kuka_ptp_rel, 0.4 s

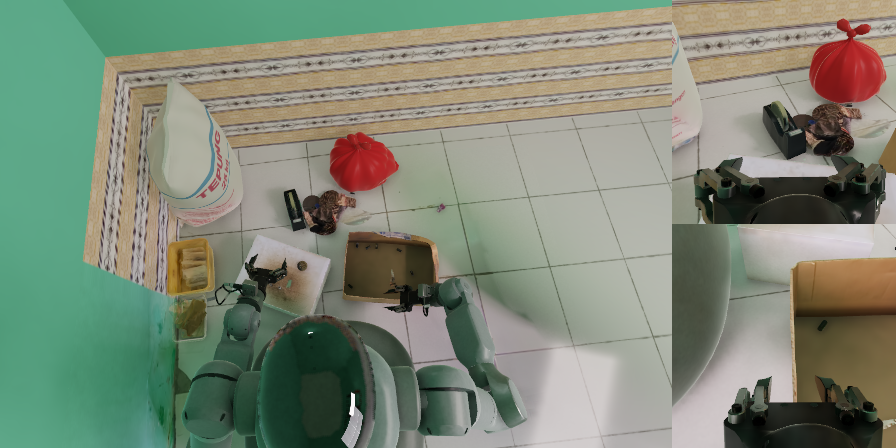R joints -65 54 15 79 -15 9 -65, 298 -187 84, 4 66 -75, 100 -6 0, 49. L joints 90 -77 -31 -115 -10 29 4, 418 217 239, 80 -13 -58, -15 -99 1, 97. Camera 53 -24 1584, 34 2 -94, 1 -100 -1

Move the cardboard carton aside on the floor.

R: PTP_REL {A1 0.03, A2 -0.03, A3 -0.02, A4 0.01, A5 0.03, A6 0.01, A7 0.07}
R: GRIP(0.0)
